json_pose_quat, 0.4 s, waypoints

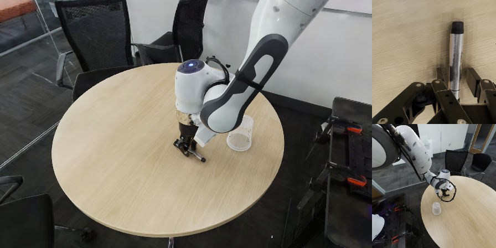R 620 121 13, 0 0 -100, 28 96 0, 37. Camera 409 586 658, 31 -64 -71, -90 -43 -1
{"arm": {"position": [0.620, 0.121, 0.013], "rotation": [0.000, -0.142, -0.990, 0.001], "gripper": 0.037}}

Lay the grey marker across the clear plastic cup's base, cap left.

{"arm": {"position": [0.619, 0.119, 0.014], "rotation": [0.000, -0.142, -0.990, 0.003], "gripper": 0.033}}
